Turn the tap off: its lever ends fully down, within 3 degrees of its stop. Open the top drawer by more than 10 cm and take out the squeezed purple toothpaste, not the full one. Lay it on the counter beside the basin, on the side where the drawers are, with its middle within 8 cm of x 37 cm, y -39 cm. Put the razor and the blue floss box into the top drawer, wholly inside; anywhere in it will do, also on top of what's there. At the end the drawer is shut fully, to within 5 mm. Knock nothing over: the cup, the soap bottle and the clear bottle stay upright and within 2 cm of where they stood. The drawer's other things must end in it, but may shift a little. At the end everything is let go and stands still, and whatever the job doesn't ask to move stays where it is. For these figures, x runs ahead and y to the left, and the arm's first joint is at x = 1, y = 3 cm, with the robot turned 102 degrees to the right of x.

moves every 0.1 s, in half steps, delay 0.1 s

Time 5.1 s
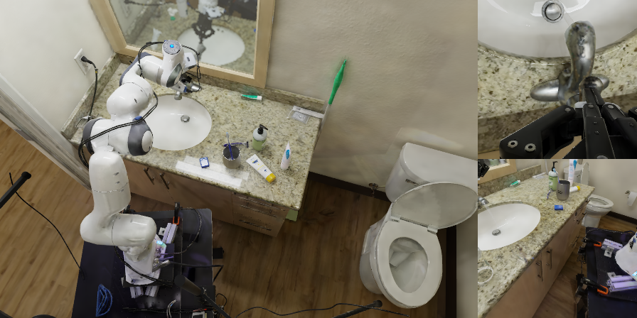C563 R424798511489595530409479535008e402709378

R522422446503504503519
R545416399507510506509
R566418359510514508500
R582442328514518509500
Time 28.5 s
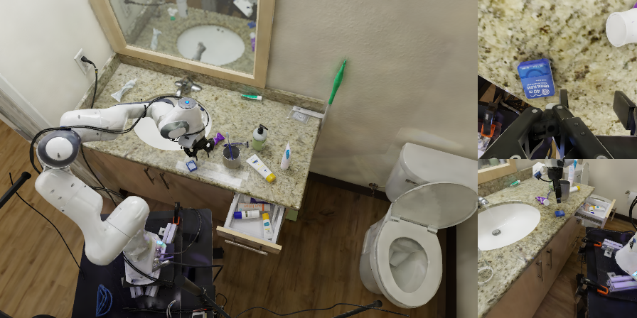C563 R455818415507599486595498532051e355711366

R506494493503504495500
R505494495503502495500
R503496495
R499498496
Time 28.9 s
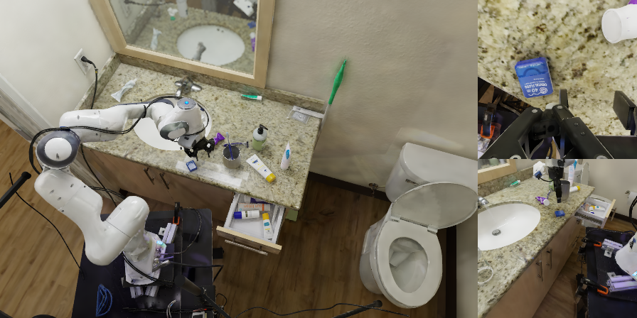C563 R456817415508599487595496531051e354711366

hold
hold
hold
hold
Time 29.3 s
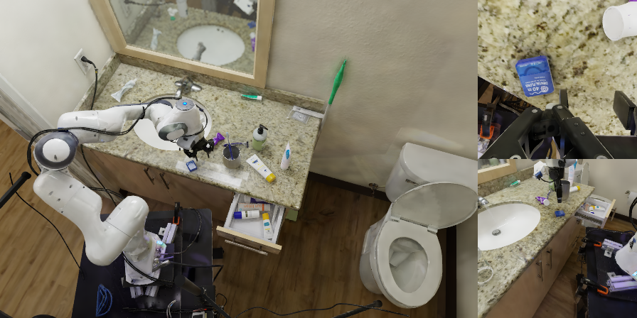C563 R456817414509599487595495530051e353711365

hold
R481502494502494502511
R458504485501488504511
R434512475505474507508
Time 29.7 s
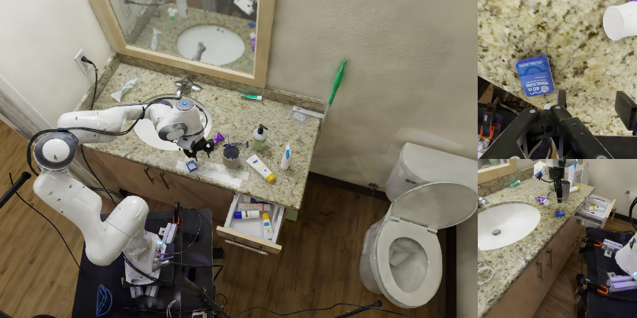C563 R455817414509599487595495530058e352711364

R416522471506462512500
R424530473508464512500
R439536478506472512500
R464544486506482512500
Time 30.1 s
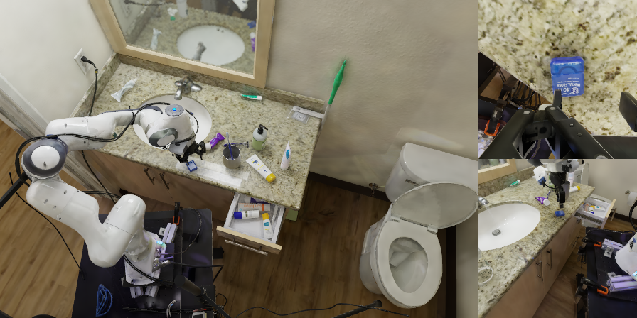C563 R445820410509599489590496542062e347709357

R481550494504488509500
R490554500504490509500
R495556505502492509500
R496542507502494509500
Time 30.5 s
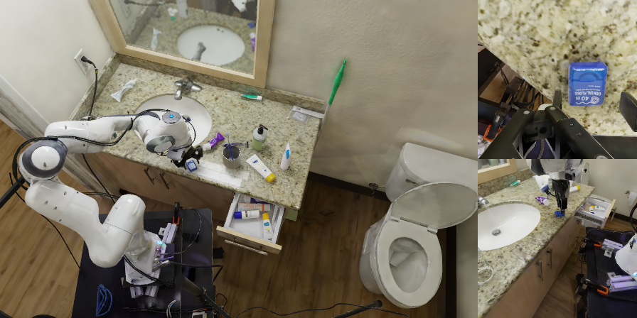C563 R442826408509599491589497546062e347708355

R498526508503494507500
R497514512503494507500
R495508513503494507500
R493508511503494507500
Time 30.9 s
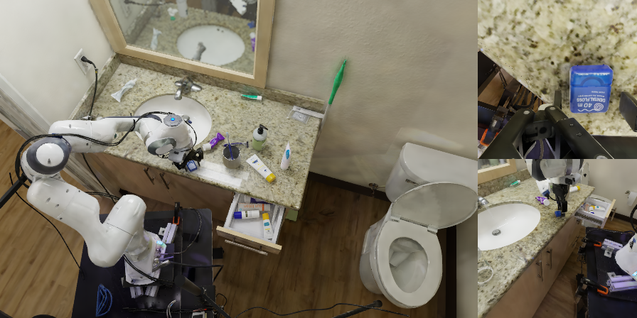C563 R443829408508599490589497546062e348708357

R493506511503494507500
R495506511503494507500
R498502510503496507500
R498500508
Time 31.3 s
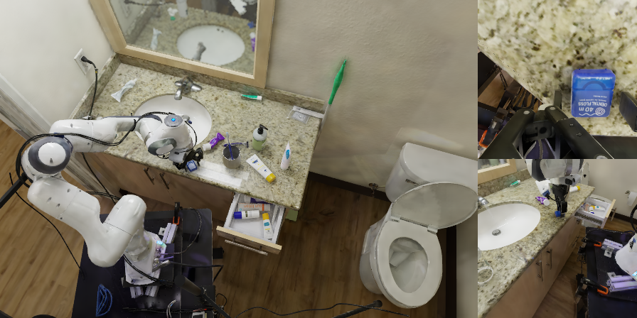C563 R442830408507599491588498548062e350707358

R499500504
hold
hold
hold
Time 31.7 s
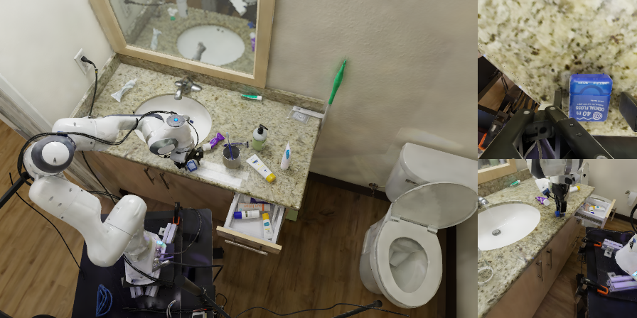C563 R442830409504600493588500548062e352706358

R501500496
R503500497
R503498497
R503498497
R503498497
R503498497
R503498497498500498460
R503498497498500498460
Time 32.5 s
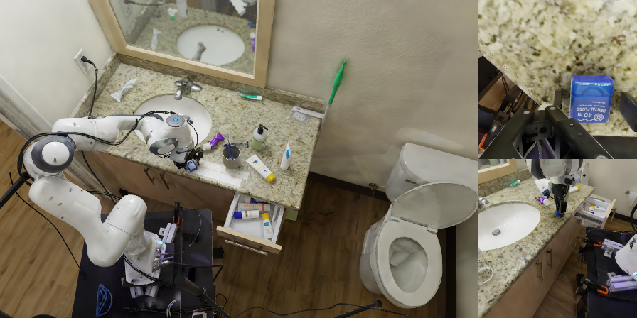C563 R441830409504600493588500548060e352706358

R503498497498500498460
R503498497498500498460
R501498496498500498461
R500498498498500498461
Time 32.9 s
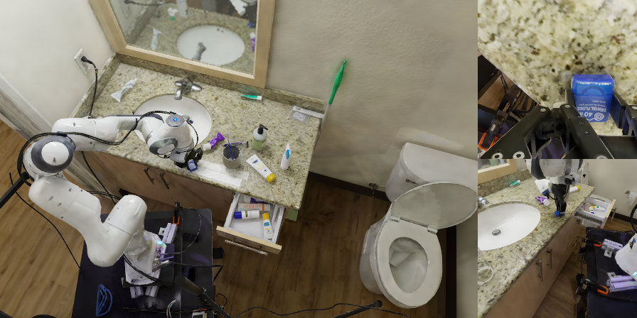C563 R442830409505600492587499549040e352706358

R500480498500502500461
R500462498
R512450482
R520446466
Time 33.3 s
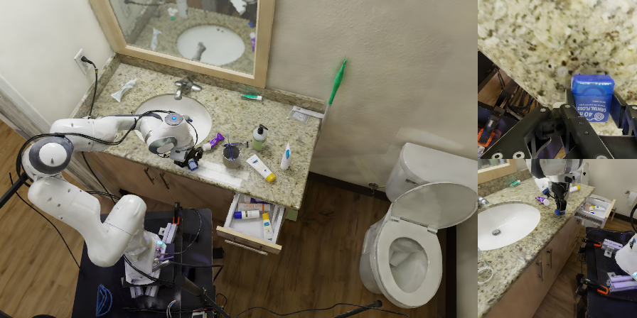C563 R443827409507599492587497550040e351706357

R546440430499510504490
R570436405499516504490
R593442386501526504490
R607450378503534503490
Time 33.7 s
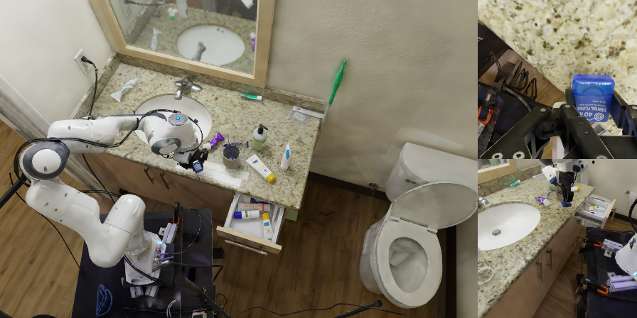C563 R452818401509599492590496544040e351704354

R620478377504544501490
R629500379504550501490
R634526385502556498490
R639542392505558497490
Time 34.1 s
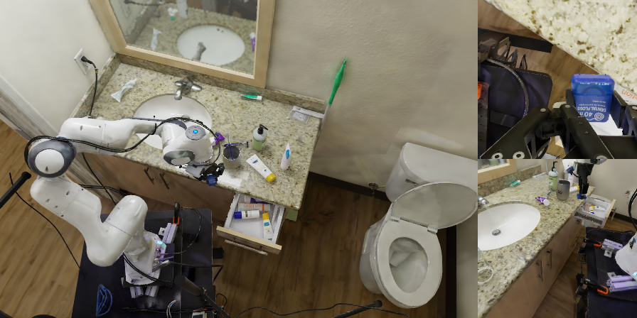C563 R471813382509599491597493522040e359703359

R634558403505558497490
R630564414509558498490
R623572425513552497490
R621578429515548497490
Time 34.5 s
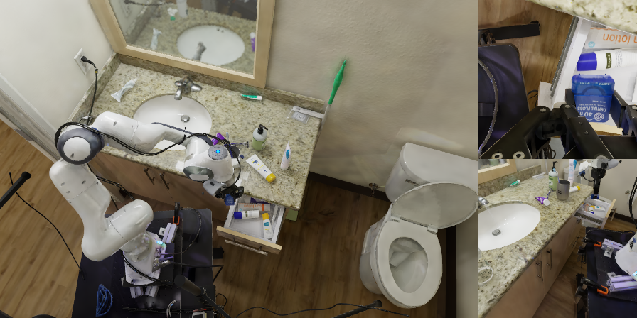C563 R491821361510598485599489495040e378704371

R611590435515536497490
R606598440515526499490
R590594455515514499490
R578586462514506501490
